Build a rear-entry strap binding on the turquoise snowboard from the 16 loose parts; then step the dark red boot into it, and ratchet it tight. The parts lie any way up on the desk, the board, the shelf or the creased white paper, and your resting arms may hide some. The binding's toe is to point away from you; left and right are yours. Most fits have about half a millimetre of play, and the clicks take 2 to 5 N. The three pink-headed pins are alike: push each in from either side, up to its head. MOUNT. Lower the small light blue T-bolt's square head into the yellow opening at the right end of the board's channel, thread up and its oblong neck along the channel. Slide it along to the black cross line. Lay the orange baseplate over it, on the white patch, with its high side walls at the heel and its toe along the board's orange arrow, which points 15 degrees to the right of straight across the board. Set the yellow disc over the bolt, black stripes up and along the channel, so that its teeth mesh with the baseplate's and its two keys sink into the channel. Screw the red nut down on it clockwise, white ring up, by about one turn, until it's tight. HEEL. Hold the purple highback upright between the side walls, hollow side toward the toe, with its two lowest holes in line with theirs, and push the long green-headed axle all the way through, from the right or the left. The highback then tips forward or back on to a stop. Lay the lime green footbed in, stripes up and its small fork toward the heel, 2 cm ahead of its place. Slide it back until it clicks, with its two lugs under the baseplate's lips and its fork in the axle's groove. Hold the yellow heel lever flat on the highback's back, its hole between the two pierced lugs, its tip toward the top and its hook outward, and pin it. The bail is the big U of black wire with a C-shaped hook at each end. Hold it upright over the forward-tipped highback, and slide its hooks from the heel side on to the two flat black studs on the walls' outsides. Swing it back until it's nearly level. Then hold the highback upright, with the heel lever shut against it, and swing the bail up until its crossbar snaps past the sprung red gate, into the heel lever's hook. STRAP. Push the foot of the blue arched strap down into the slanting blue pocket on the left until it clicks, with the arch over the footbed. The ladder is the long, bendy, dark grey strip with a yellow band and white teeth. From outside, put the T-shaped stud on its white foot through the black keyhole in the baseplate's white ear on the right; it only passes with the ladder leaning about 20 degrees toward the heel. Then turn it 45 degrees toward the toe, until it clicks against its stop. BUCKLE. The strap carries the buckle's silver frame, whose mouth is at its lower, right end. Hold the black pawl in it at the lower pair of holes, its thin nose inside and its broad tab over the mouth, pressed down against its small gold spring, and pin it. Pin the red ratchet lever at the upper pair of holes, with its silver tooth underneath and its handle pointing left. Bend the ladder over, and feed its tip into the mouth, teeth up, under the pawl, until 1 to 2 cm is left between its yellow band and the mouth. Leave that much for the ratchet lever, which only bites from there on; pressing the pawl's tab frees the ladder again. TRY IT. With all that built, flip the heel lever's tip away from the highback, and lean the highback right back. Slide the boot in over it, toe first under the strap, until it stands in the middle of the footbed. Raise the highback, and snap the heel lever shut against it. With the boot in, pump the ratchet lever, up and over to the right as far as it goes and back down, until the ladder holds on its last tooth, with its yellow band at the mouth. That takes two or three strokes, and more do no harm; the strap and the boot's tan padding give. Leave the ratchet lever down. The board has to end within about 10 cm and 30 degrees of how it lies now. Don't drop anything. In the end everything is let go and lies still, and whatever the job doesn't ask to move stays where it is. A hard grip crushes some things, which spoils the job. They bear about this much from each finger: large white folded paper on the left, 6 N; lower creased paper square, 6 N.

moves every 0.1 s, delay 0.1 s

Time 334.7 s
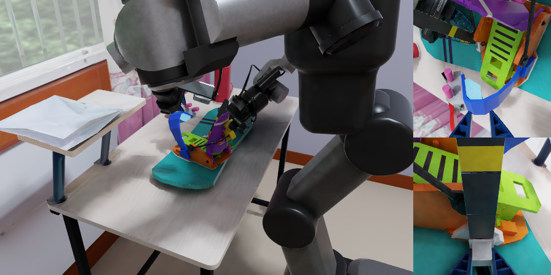C529 R502641500426544449433462563015e593557545 L482596463526575560473566430015e482522360

R500501503498500496490
R499501503
R499501503
R499501503
